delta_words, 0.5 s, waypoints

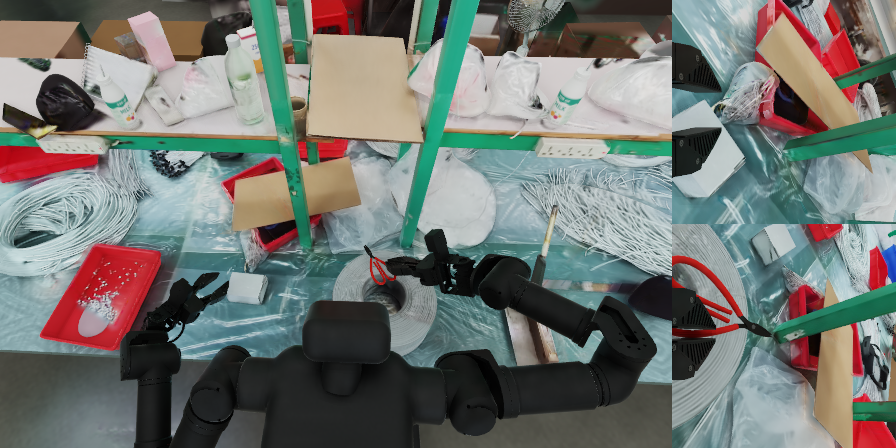R 149 1062 555, -67 61 42, 66 24 71, 8. L -368 1110 527, 39 52 76, 78 26 -57, 34. Camera 1257, -1 83 55, 100 1 0

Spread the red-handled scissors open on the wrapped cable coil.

R right 0 tipaway 0 close 8 L right 158 up 31 away 60 tipaway 21 cw 21 tipleft 11 close 1
